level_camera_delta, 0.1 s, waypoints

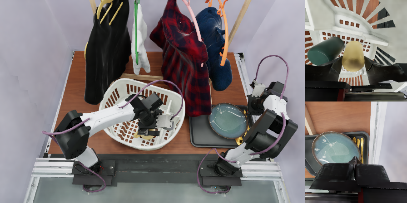R 509 880 423, 3 91 41, 100 0 -7, 0. L -12 863 330, 35 94 -2, -12 3 -99, 71. Camera 965, 1 88 48, 100 -1 0

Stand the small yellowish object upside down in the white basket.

R519512509494500500500 L495505492497499502460
